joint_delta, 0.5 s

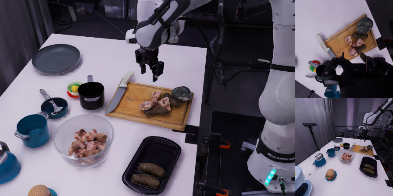R joints -38 18 4 -125 -2 145 -87, 462 -321 168, 0 -2 -100, -81 58 -1, 66. Camera 260 712 970, 15 -74 -66, -98 -20 0

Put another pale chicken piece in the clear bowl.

R504497494511517478491500
